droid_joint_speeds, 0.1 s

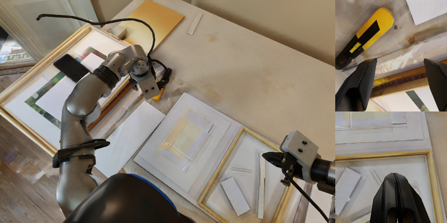R joints -100 -75 85 31 58 8 84, 321 -169 134, 5 65 -76, 99 -10 -2, 0. L joints -100 64 -87 47 -4 -30 -80, 352 254 62, 11 6 -99, -86 50 -6, 53. Camera 105 -8 606, 35 23 -91, 56 -83 0

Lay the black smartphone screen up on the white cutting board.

[0.00, 0.00, 0.00, 0.00, 0.00, 0.00, 0.00, 1.00, 0.05, 0.32, 0.05, -0.29, -0.30, 1.21, 0.00, 0.30]
